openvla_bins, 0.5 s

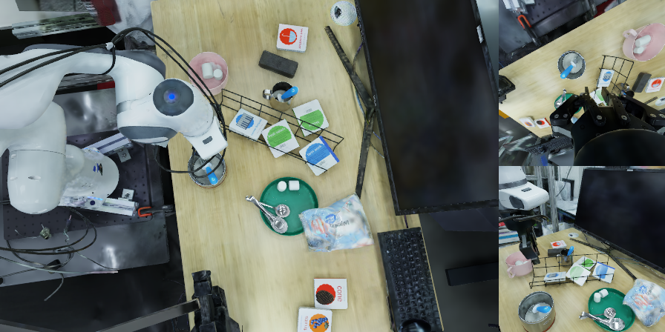R -89 -77 1010, 13 13 98, 27 -96 9, 36. Camera 1226, 1 -16 -99

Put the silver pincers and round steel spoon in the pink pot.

151 168 135 120 138 144 104
